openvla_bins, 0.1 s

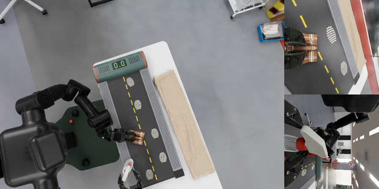R -96 451 1187, -39 -91 16, 92 -39 5, 70. L -47 292 1370, 76 23 61, -19 97 -13, 12. Camera 1477, 1 -12 -99

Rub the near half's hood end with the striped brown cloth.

128 128 128 128 128 128 189 124 117 129 128 127 124 0
